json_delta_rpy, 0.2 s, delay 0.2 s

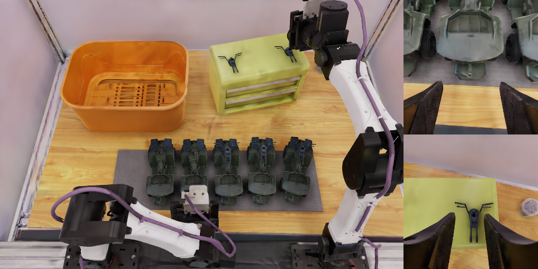R 548 -230 299, 91 20 -37, 22 -98 1, 34. L 123 54 62, 91 3 -41, 4 -100 -1, 68. Camera -183 21 969, 51 2 -86, 1 -100 -1

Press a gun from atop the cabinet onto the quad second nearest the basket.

{"right": {"position": {"x": 6.3, "y": -1.0, "z": -5.9}, "rotation": {"roll": -0.4, "pitch": 1.9, "yaw": 0.1}, "grip": 0.41}}
